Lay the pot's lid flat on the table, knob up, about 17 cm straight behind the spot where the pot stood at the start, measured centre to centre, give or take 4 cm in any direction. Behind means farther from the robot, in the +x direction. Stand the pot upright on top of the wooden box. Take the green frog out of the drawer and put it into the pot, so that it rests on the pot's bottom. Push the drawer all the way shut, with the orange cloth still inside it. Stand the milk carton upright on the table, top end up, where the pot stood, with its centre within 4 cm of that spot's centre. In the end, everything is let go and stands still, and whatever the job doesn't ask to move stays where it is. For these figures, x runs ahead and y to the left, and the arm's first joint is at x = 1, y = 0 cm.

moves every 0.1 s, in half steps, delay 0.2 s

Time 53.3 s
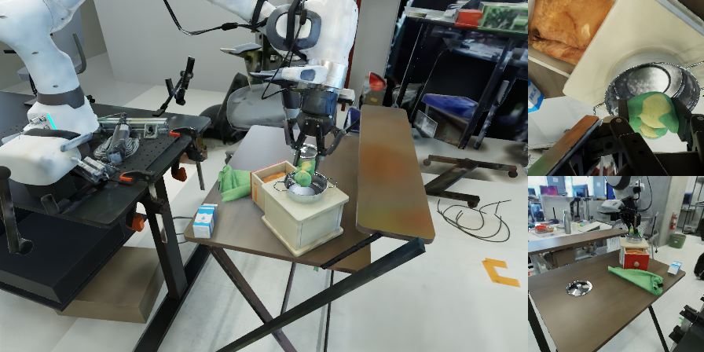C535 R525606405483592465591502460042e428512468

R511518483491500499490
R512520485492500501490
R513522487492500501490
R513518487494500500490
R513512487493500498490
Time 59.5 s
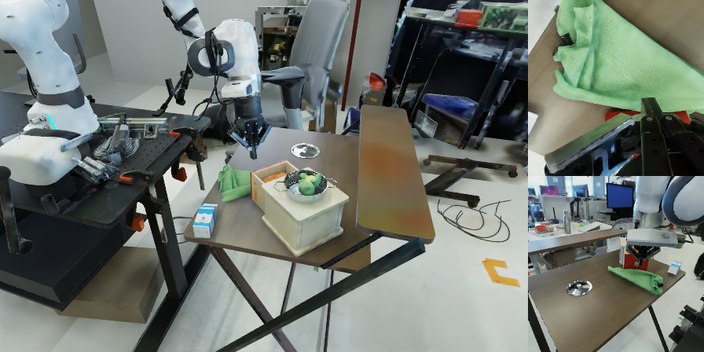C535 R494629447511597478586502552000e411482476

R567530420500496494500
R572518416498498494500
R573514418
R569516419
R564518421
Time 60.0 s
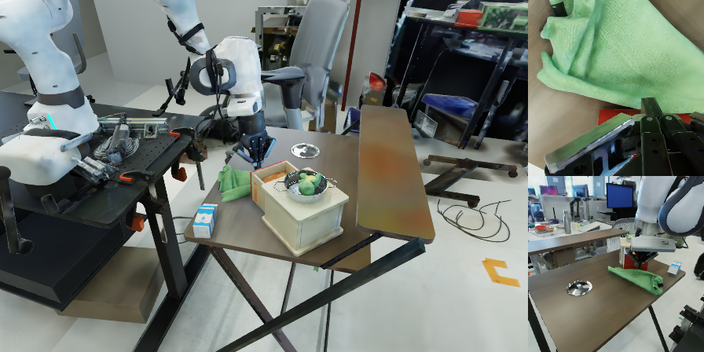C535 R501633438513597478583501556000e415488470

R553518433
R549518439
R543518447
R540518450
R537516453501506497500
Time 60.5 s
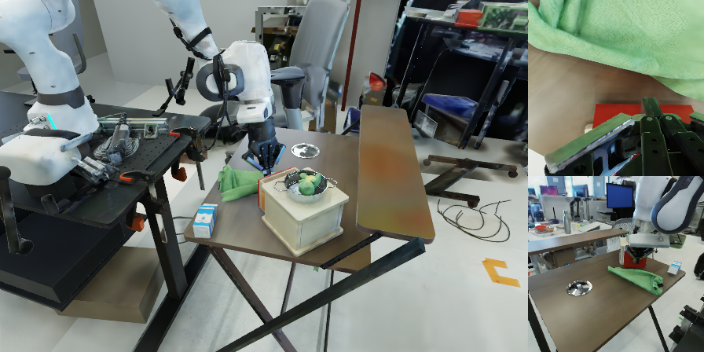C535 R506633431514597478583501556000e417491466

R534516457501506497500
R532516457
R530516458
R532516457
R529514460
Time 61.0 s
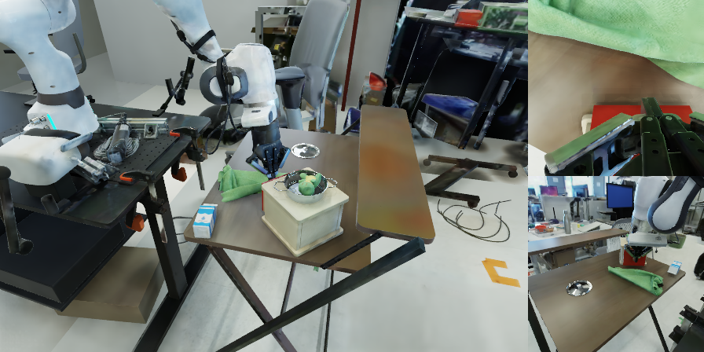C535 R508633427514596478583501556000e418493464

R526514464
R521514469
R520514472
R519514474
R519514474
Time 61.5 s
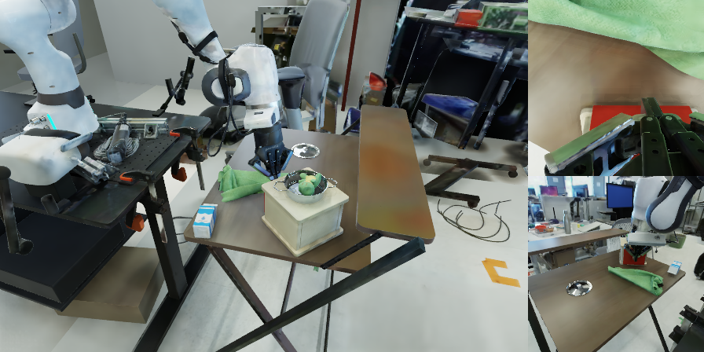C535 R510634425514596478583501556000e419495463

R517512475
R515508482
R511504490
R506500498
R503496501
